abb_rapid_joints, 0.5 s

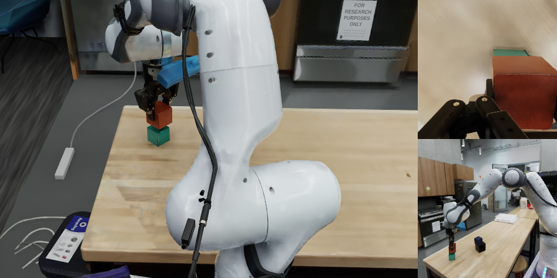R joints 24 28 2 -106 -1 136 -29, 585 287 93, 1 2 -100, -82 57 1, 51. Camera -549 -15 844, 80 12 -58, 15 -99 0
MoveAbsJ [23.9,27.9,2.1,-105.5,-0.6,136.4,-29.4], vmax, fine, tool0;
g_MoveTo 50.7;

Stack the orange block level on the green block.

MoveAbsJ [25.1,29.3,1.5,-102.4,-1.5,133.7,-27.0], vmax, fine, tool0;
g_MoveTo 11.1;
